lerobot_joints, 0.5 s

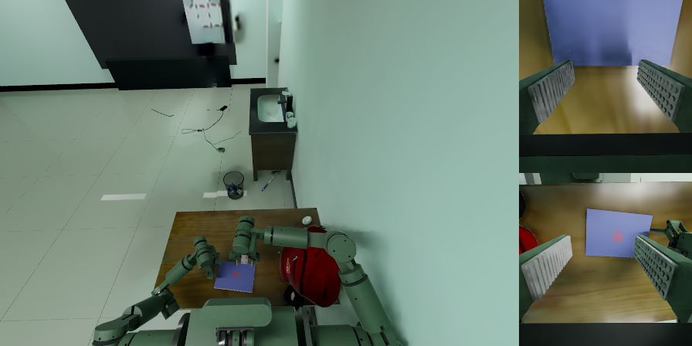R joints 31 112 -9 -61 -51 -82 82, 322 23 260, -5 10 -99, 5 99 10, 67. L joints -117 -94 143 -107 -25 123 32, 373 198 39, -1 -4 -100, -99 13 1, 68. Camera -53 -62 1267, 69 0 -72, -2 -100 -2
{"right_j1.pos": 31.5, "right_j2.pos": 111.8, "right_j3.pos": -8.6, "right_j4.pos": -61.5, "right_j5.pos": -50.6, "right_j6.pos": -81.9, "right_j7.pos": 82.4, "right_grip.pos": 78, "left_j1.pos": -116.8, "left_j2.pos": -94.2, "left_j3.pos": 142.8, "left_j4.pos": -107.2, "left_j5.pos": -24.8, "left_j6.pos": 123.1, "left_j7.pos": 32.3, "left_grip.pos": 80}

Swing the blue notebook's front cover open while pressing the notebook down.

{"right_j1.pos": 17.8, "right_j2.pos": 120.1, "right_j3.pos": -20.7, "right_j4.pos": -67.7, "right_j5.pos": -56.1, "right_j6.pos": -63.1, "right_j7.pos": 93.5, "right_grip.pos": 13, "left_j1.pos": -122.0, "left_j2.pos": -101.8, "left_j3.pos": 130.9, "left_j4.pos": -90.1, "left_j5.pos": -32.5, "left_j6.pos": 104.6, "left_j7.pos": 42.1, "left_grip.pos": 4}
